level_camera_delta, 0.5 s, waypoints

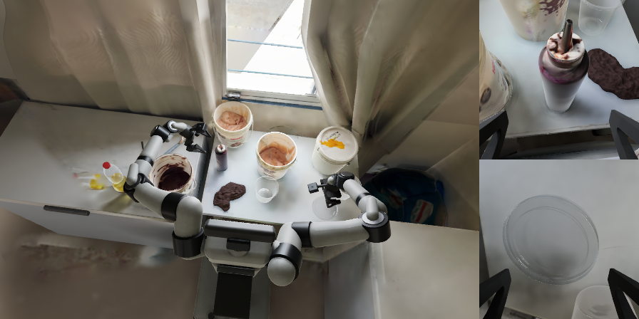R 453 1274 455, 1 97 -22, -3 22 97, 89. L -130 1143 675, 75 64 -19, -22 -3 -98, 88. Camera 1346, 2 89 46, 100 -2 0

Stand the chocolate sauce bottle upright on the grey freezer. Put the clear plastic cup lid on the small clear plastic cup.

R500500500500500500501 L514503491500503492501
